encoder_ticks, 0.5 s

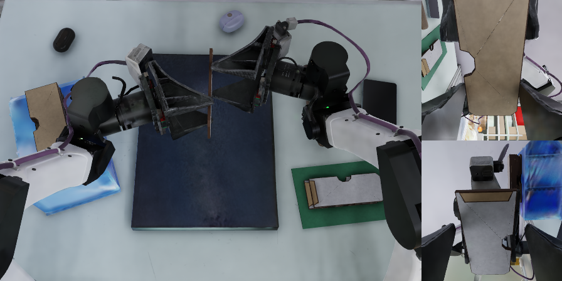R joints 18 115 64 49 -55 91, 401 -5 211, 29 96 -2, -5 -1 -100, 83. L joints -20 101 45 54 49 -90, 339 21 215, 36 -93 -2, 2 -1 100, 62. Camera -4 2 880, 39 1 -92, 2 -100 0
2257,3356,2778,2600,1419,3083,83,1819,3202,2563,2665,2607,1029,62

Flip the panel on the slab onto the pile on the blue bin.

2175,3277,2735,2438,1326,2867,84,1929,3058,2602,2265,2675,1235,50
